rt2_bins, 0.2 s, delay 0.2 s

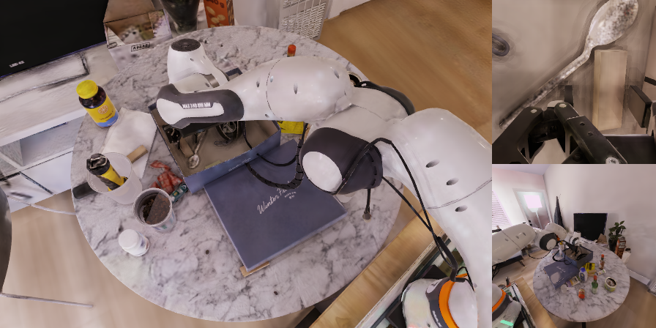R 754 140 22, -5 23 -97, 15 96 22, 55. Camera 240 320 884, 35 -28 -89, -65 -76 -1

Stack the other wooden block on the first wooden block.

0 128 128 128 128 128 129 213
